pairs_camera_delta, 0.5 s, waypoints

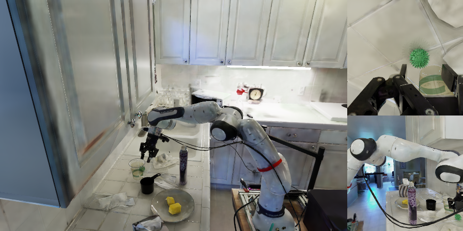R -179 279 1348, -32 95 -5, 76 23 -60, 50. Camera 820, 0 -93 -37

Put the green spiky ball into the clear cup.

position x=-18 y=+53 z=-2 rotation rx=+0.3 ry=+0.5 rz=+0.3 grip=-1
